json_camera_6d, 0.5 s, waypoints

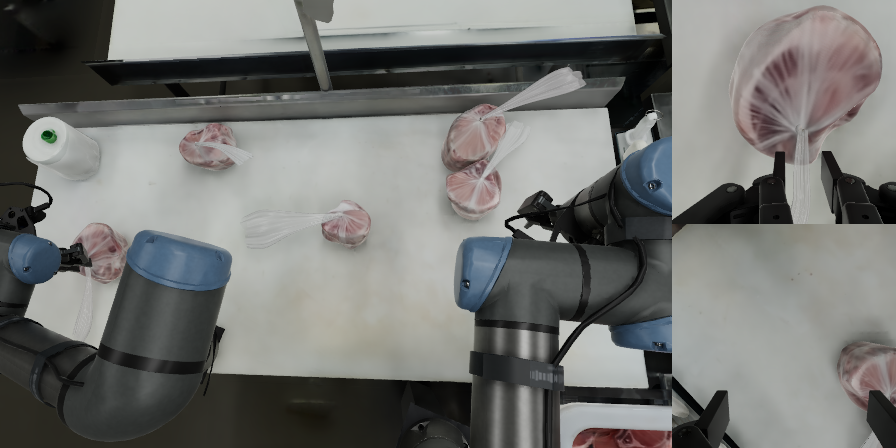R 350 26 676, 13 23 96, -78 -57 25, 87. L -588 94 972, 13 22 97, 93 -37 -4, 26. Camera 1004, -13 -22 -97
{"right": {"position": [0.350, 0.026, 0.676], "rotation": [-0.607, 0.788, -0.106, -0.783, -0.571, 0.246], "gripper": 0.087}, "left": {"position": [-0.588, 0.094, 0.972], "rotation": [-0.346, -0.903, 0.255, 0.929, -0.368, -0.043], "gripper": 0.026}}

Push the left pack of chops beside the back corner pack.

{"right": {"position": [0.349, 0.026, 0.675], "rotation": [-0.605, 0.790, -0.100, -0.784, -0.570, 0.244], "gripper": 0.088}, "left": {"position": [-0.588, 0.097, 0.984], "rotation": [-0.347, -0.902, 0.256, 0.928, -0.369, -0.044], "gripper": 0.000}}
